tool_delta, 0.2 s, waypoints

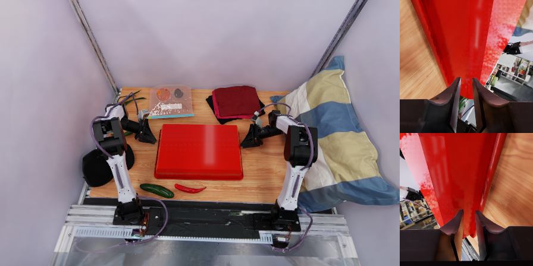R 234 946 521, -83 56 5, 56 83 5, 18. L -224 919 530, 86 52 -4, 52 -86 -3, 19. Camera 995, 1 85 53, 100 -1 0

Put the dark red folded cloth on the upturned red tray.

R497497487502500500501 L499519471504504505499
